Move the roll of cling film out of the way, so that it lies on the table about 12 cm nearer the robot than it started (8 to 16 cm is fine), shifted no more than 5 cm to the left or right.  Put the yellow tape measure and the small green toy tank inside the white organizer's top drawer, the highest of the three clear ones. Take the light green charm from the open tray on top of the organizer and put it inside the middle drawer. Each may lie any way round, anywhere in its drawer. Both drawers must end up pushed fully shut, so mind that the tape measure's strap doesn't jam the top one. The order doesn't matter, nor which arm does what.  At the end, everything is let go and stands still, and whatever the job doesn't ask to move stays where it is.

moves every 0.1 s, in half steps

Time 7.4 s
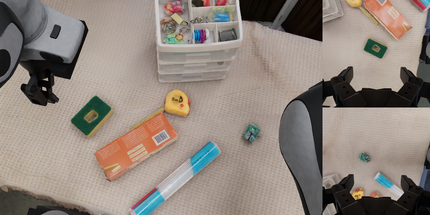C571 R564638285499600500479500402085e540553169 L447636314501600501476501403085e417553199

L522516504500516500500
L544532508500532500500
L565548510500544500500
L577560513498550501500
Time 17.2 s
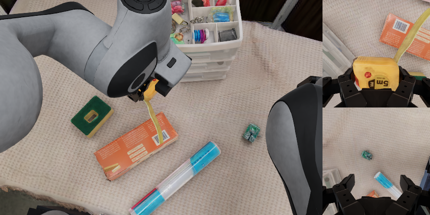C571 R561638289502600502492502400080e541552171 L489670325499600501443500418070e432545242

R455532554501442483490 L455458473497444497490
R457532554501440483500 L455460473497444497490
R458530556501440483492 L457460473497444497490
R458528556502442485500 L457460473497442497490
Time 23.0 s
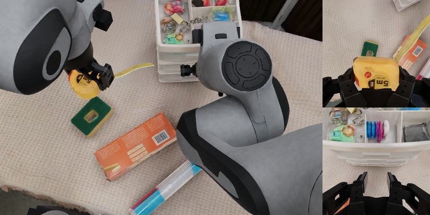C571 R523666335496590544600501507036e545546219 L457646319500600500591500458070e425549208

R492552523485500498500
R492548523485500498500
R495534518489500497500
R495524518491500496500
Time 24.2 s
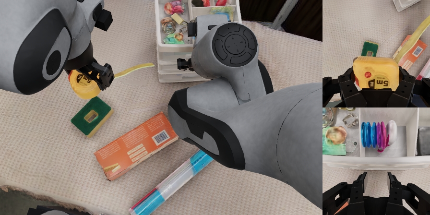C571 R522674342497593538600501506036e543549232 L457646319500600500591500458070e425549208

R496506501
R498504499
R498504499
hold
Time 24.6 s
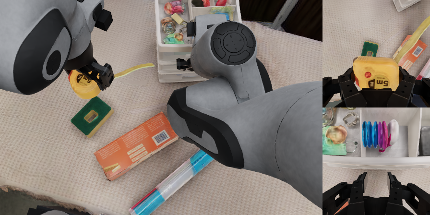C571 R522675342497593537600500507036e542549232 L457646319500600500591500458070e425549208

hold
hold
hold
hold
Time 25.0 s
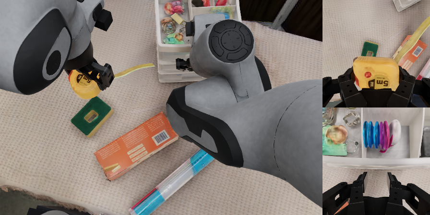C571 R522675342498593536600500507036e542549232 L457646319500600500591500458070e425549208

hold
hold
hold
R500500506
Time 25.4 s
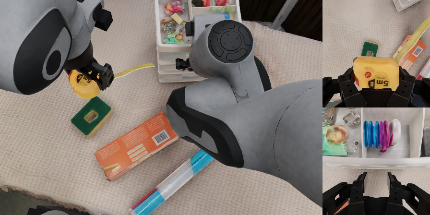C571 R522675342498593536600500506036e542549232 L457646319500600500591500458070e425549208

R499500513
R500500515
R501500518
R499502519
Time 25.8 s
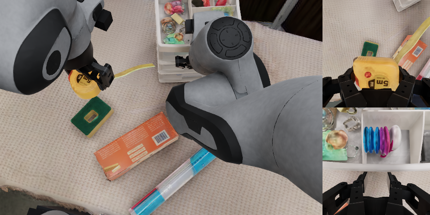C571 R521675344498593536600500506036e542550233 L457646319500600500591500458070e425549208

R501502518
R501502512
R502502508
R501502504
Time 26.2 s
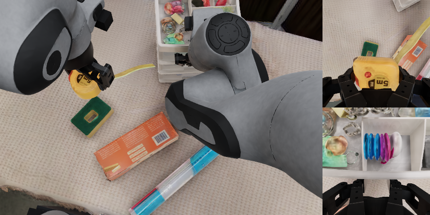C571 R521675345498593536600500506036e542550235 L458646319500600500591500458070e425549208

hold
hold
hold
hold
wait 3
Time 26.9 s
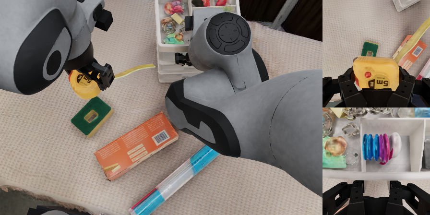C571 R521675345498593536600500506036e542550235 L458646319500600500591500458070e425549208

R501500502498498501524
R501500504500498500524
R501498504500498500520
R499498502500498500511
